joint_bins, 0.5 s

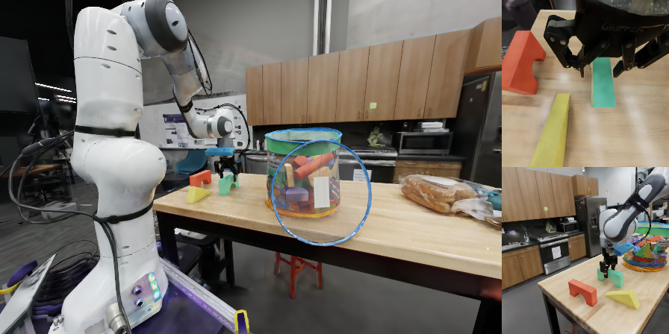R joints 3 5 11 -131 -2 137 1, 509 126 55, -1 0 -100, 24 -97 0, 70. Camera -163 -468 308, 81 55 -21, 55 -83 -4

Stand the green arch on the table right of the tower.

128 128 128 128 128 128 128 200
